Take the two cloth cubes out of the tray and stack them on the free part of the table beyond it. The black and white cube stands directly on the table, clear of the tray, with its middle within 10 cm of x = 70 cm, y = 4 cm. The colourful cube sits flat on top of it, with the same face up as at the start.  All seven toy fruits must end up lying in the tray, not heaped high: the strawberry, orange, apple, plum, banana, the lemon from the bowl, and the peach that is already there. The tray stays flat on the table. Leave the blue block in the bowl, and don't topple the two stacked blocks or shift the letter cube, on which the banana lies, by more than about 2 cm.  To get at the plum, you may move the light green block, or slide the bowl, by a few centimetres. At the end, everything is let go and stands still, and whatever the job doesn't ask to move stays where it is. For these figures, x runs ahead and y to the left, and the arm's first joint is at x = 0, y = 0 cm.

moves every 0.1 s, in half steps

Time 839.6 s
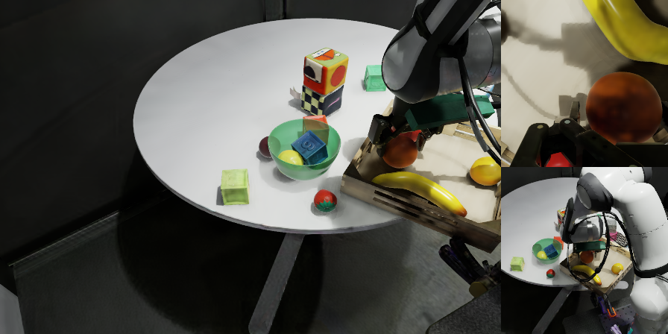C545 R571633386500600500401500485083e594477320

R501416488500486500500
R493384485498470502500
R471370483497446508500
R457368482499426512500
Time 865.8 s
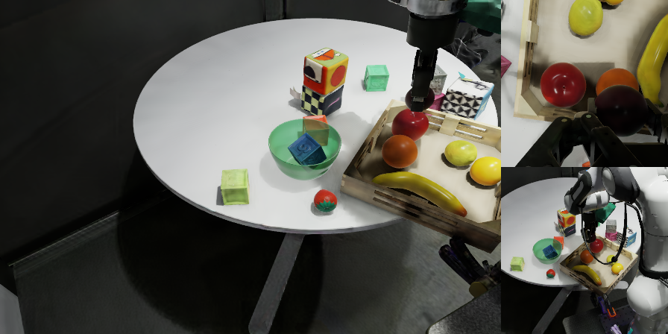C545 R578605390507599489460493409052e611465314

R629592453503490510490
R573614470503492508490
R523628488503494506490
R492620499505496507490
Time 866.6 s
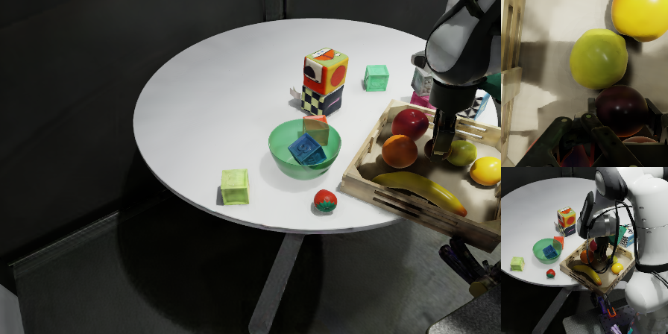C545 R590634385505599489462491408052e606474327

R493526511505498507490
R496508504504498504490
R499496494504496502490
R499492494
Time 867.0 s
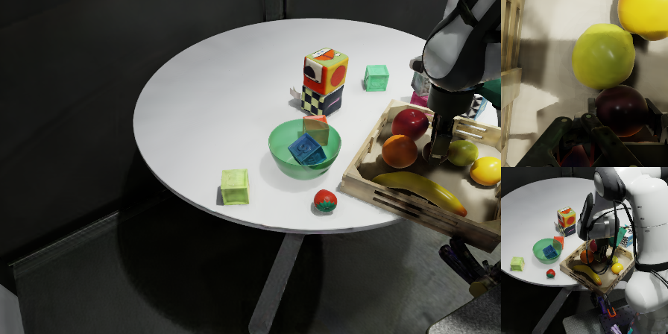C545 R590636386505599489462492408052e606476329

R499492494
R499492494
R499492494
R501492494
R501492494
R501492494
R499492494
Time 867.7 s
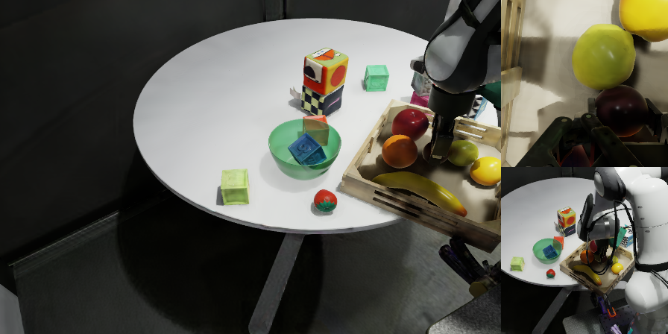C545 R590636386505599490463493407052e606476328

R498492496
R498494498
R500496500
hold
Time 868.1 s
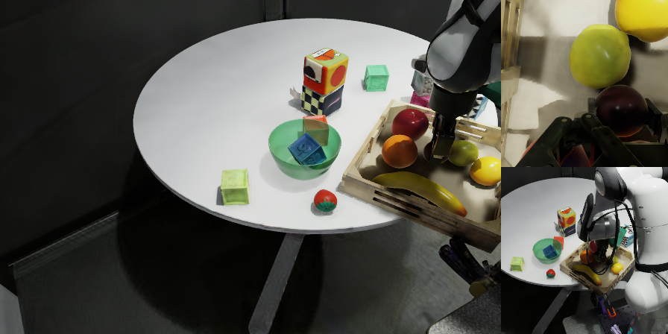C545 R590635385504599491464493407052e606475327

hold
hold
hold
R500502502498502500514
R500502502498502500513
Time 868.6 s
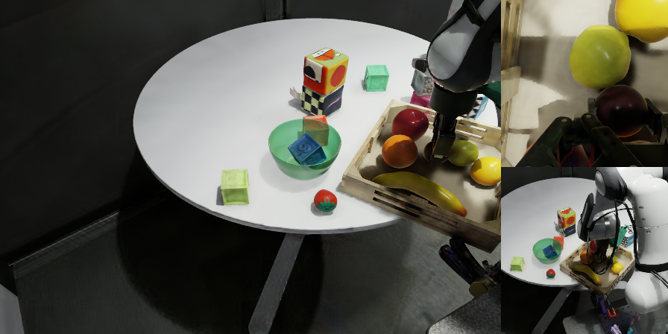C545 R590635385504599491464493407055e606475327

R500502500498500500513
R498502500498500500506
hold
hold
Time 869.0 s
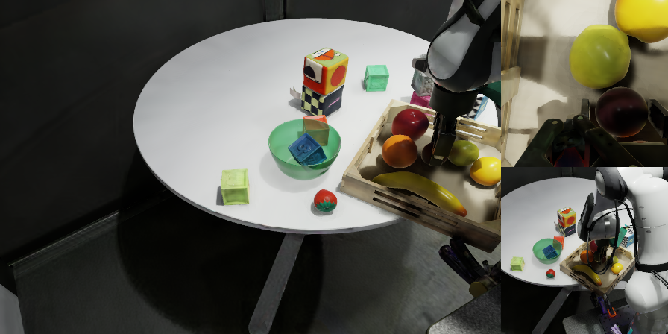C545 R590635385504599491464493407065e607475328

hold
hold
hold
hold
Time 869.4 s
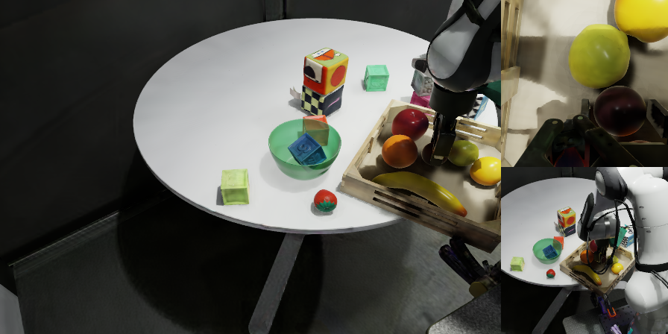C545 R590635385504599490464492407065e607475328

hold
hold
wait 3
R504478498
R507454495500500496500
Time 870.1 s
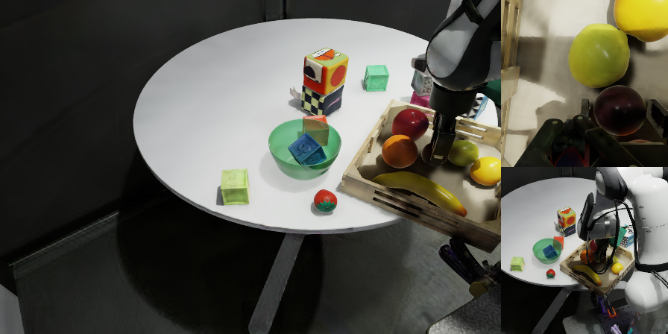C545 R590635385504599490464492407065e607474327

R499412494502504496500
R488374495504506496500
R452352478510512497500
R421344459514518497500
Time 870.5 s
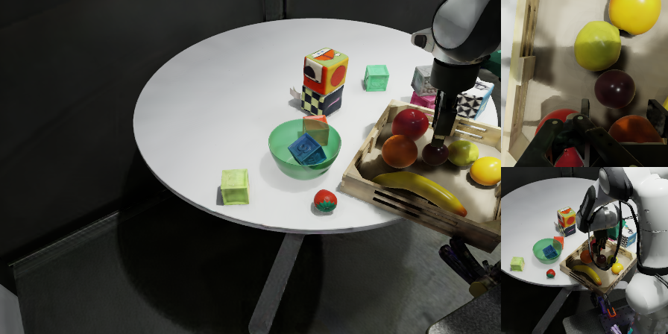C545 R586621387506599492461494408065e609468319

R384376430518524498500
R359412409520526498500
R345462408522530496500
R341496416523532494500
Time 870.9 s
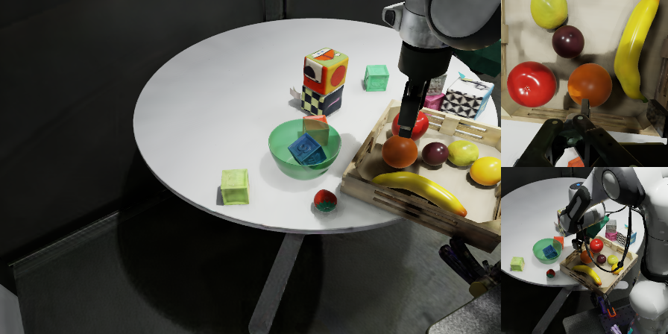C545 R564607377507600500451504413065e610462307

R347518418523532492500
R350528425523532492500
R357536431521530492500
R361540436521528494500
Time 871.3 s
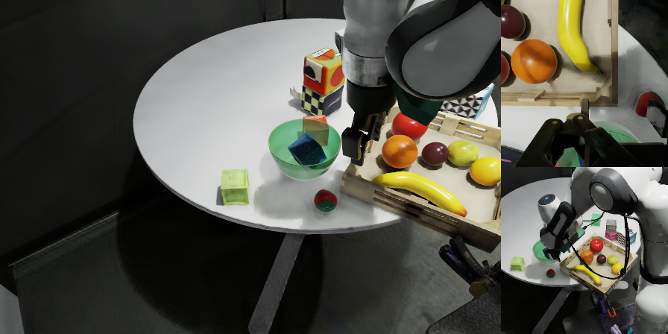C545 R542610363511599508439514422065e600464303

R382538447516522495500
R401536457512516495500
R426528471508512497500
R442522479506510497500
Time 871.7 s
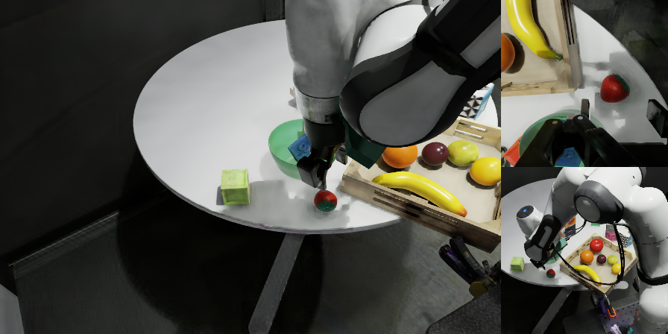C545 R527615355514598512434518427065e591469301

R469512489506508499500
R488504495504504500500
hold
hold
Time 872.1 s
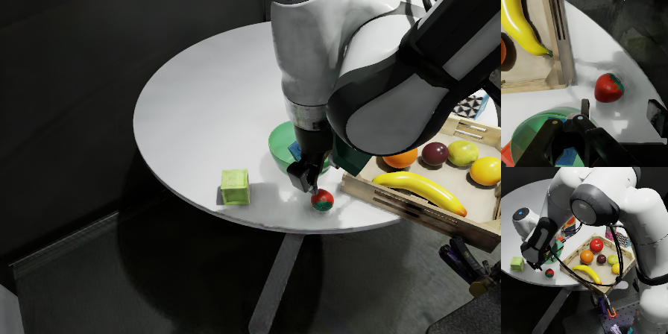C545 R525616355514598512433519428065e589471301

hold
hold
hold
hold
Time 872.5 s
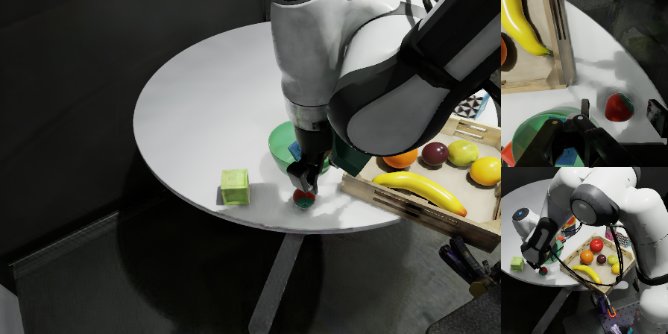C545 R525616355514598513433519429065e589471301

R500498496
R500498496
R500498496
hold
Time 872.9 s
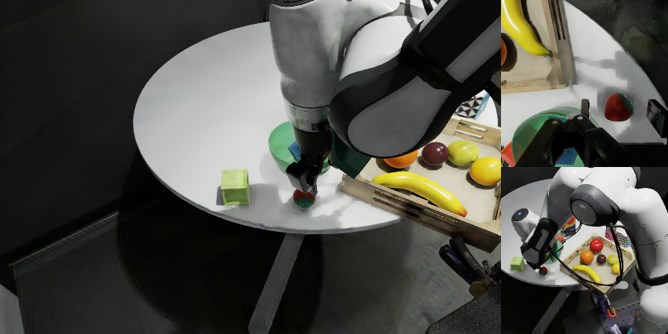C545 R524616355514598513432520429065e589471301

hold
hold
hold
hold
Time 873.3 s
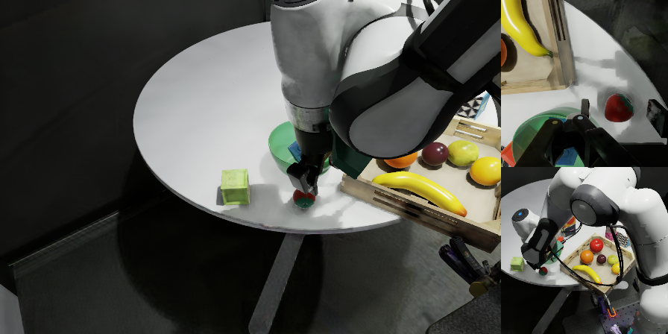C545 R525616355514598514432520429065e589471300

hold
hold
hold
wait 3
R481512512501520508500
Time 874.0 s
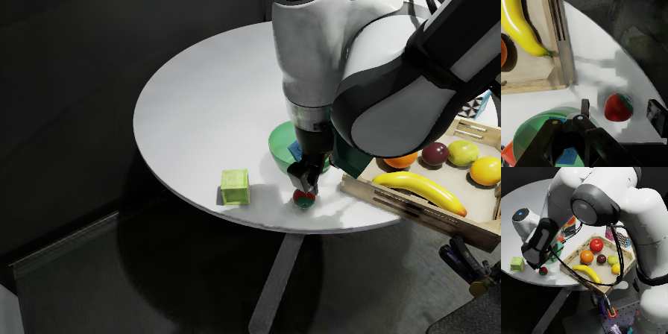C545 R525616355513598514432519430065e589471300

R460524525501538516500
R453536532500564524500
R452546538499584530500
R459562531497590532500
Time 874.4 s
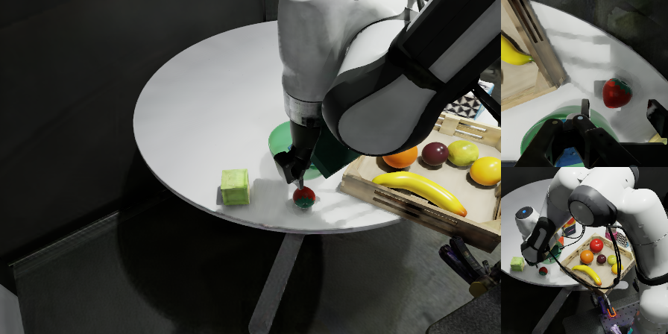C545 R520617358504599512412510454065e587473301

R466574521495590532500
R470586517494562522500
R475592516495534512500
R479586514495516506500
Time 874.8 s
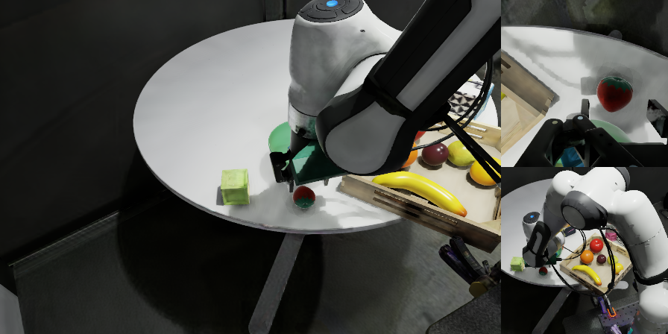C545 R518627360497599511402499481065e582478304

R477578514496508504500
R479566512496506502500
R479556510496506502500
R481548508496504502500
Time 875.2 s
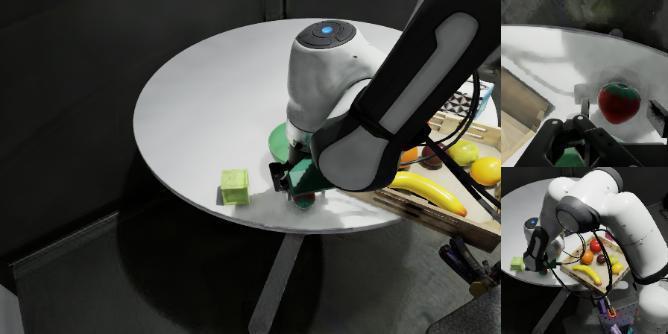C545 R517634361497599511401499483065e578483307

R481544506496504502500
R492530501
R498520500496504498500
R498516498
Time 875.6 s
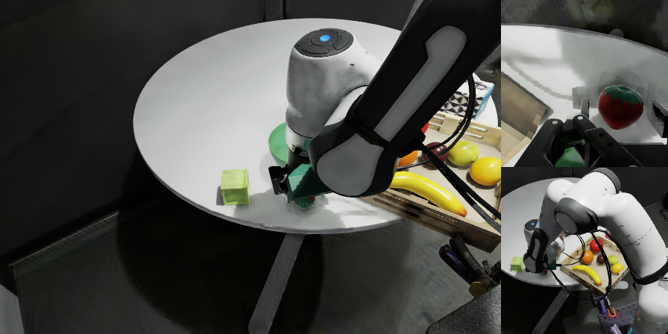C545 R517636361497599511401499483065e577485307

R498514498
R498514498
R498514498
R498514498
R498514498
R498514498
R496512500
R494508499
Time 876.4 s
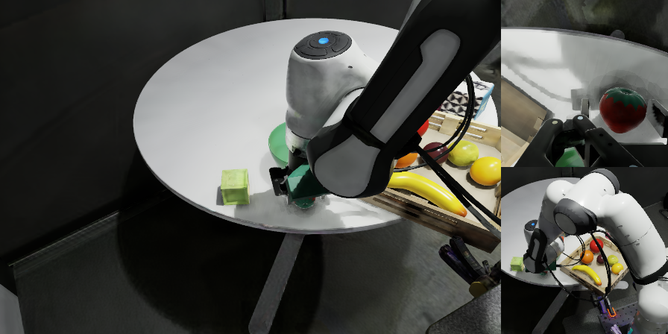C545 R517637361498599510401500485065e576485307

R494504499
R496502500
hold
hold
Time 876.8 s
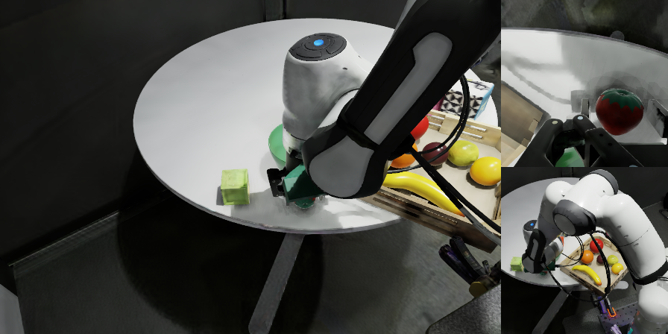C545 R517638361499600510401500485065e576486308

hold
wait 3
R502498500500500502460
R502498500500500502460
R502498500500500502460
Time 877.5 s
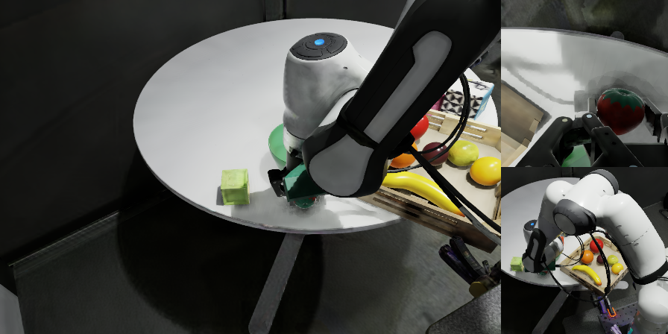C545 R517638361498600509401500485048e576486308

R500496498502500500460
R500496498502500500460
R500496498502500500460
R500496498502500500460
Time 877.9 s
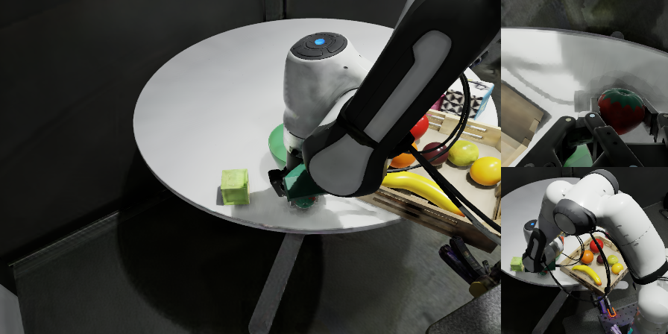C545 R517638361498600509401500485046e576486308

hold
hold
hold
R502496502
R504498502
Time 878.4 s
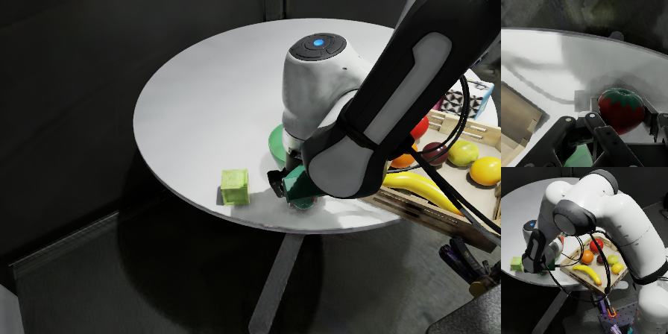C545 R516638361498600510401500484046e576486308

R504498502
R504498500
hold
hold
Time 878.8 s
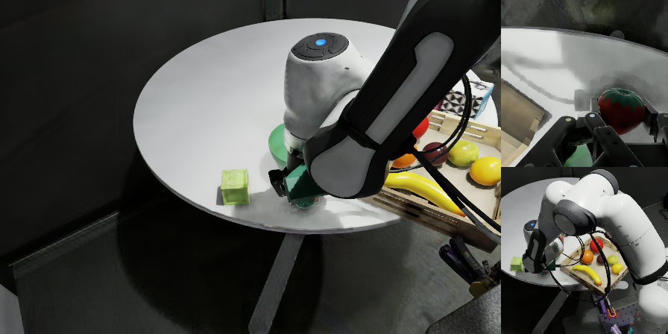C545 R517638361498599510401500485046e576486307

hold
hold
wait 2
R507478495
R513454489500500496490
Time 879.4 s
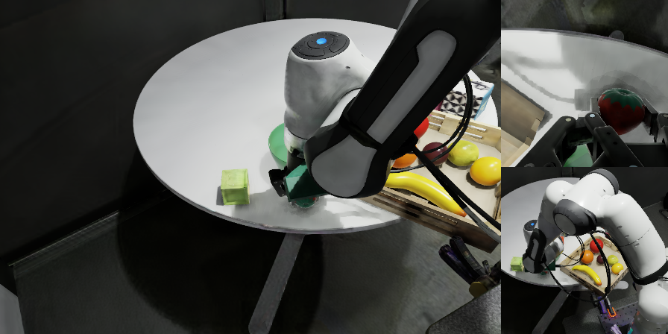C545 R517637361498599510401500485046e577485307

R522412484500504496490
R528380478498508496490
R558356477492518495490
R588346480490528495490
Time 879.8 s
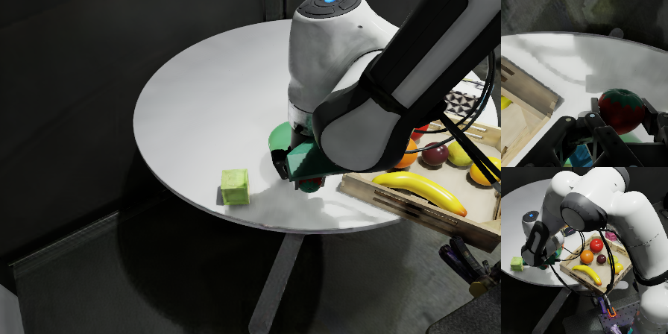C545 R519625360499599511401500489046e582477302

R631364490486536495490
R661388498486544497490
R681424502484548497490
R688450505484550497490
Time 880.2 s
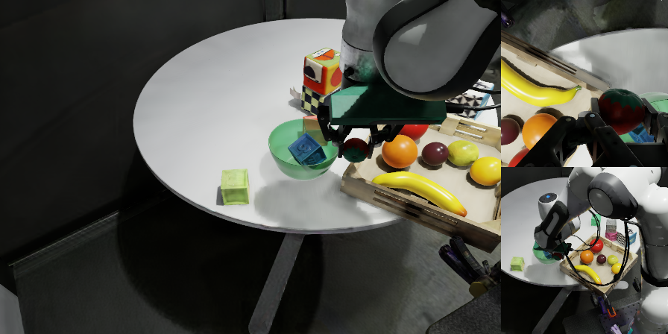C545 R538607361501600505401501511046e601463299

R684474506484552497490
R678488508484554499490
R671510515488550499490
R666528525490546499490
